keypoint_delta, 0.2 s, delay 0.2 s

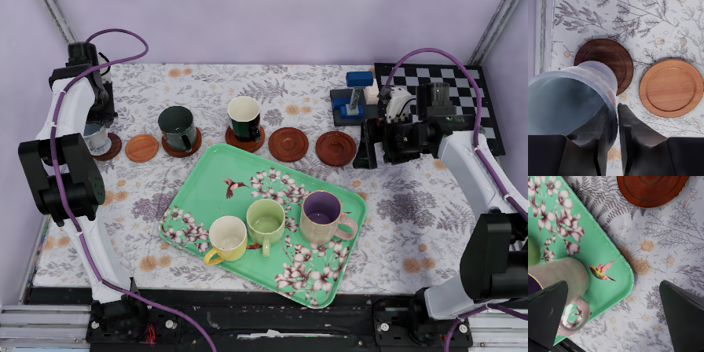R 223 792 510, -50 75 44, 86 33 40, 89. L -422 833 655, -23 87 44, 97 16 19, 6. Camera 948, -2 86 51, 100 2 0

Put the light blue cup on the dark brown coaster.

R500500500500500500499500500 L498517508505498506517501509
